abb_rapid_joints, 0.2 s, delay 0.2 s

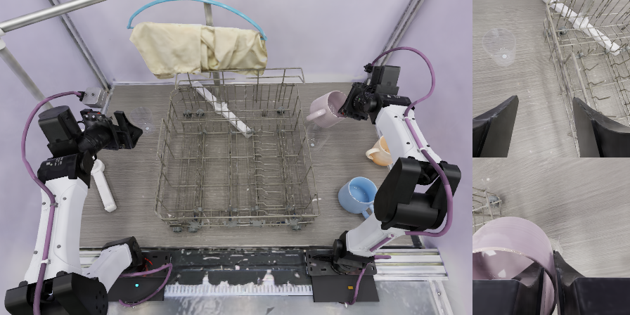R joints -11 95 78 -28 -9 12, 443 -351 186, 72 3 -69, -21 -94 -27, 9. L joints 14 58 54 -23 29 3, 324 305 261, 87 -28 -40, -23 -96 17, 66. Camera -112 -6 856, 50 1 -87, -1 -100 -1
T_ROB_R: MoveAbsJ [-11.1,94.7,78.2,-27.9,-9.5,12.5], vmax, fine, tool0;
T_ROB_R: g_MoveTo 9.5;
T_ROB_L: MoveAbsJ [14.0,58.3,53.9,-22.6,29.4,3.3], vmax, fine, tool0;
T_ROB_L: g_MoveTo 66.2;

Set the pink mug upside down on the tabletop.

T_ROB_R: MoveAbsJ [-3.7,78.6,64.3,-10.8,-11.4,24.1], vmax, fine, tool0;
T_ROB_R: g_MoveTo 0.1;
T_ROB_L: MoveAbsJ [11.9,62.8,59.9,-25.1,44.3,-14.2], vmax, fine, tool0;
T_ROB_L: g_MoveTo 66.0;
